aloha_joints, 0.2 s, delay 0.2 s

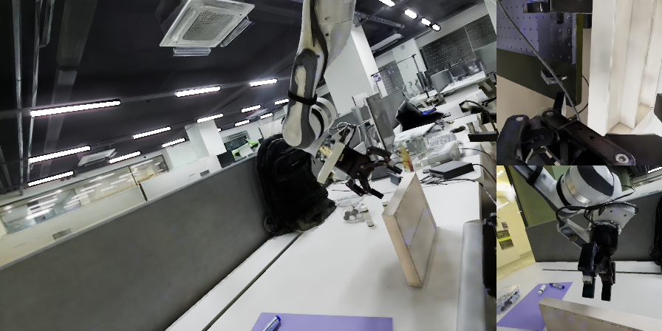R joints -13 22 -11 -117 -11 99 70, 352 -226 190, -67 1 -75, 74 -1 -67, 84. Camera 128 487 425, 70 -71 -5, -67 -64 -39
[-0.228, 0.390, -0.191, -2.034, -0.198, 1.727, 1.226, 1.00]

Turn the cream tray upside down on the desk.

[-0.282, 0.008, -0.222, -2.472, -0.172, 2.174, 1.181, 1.00]
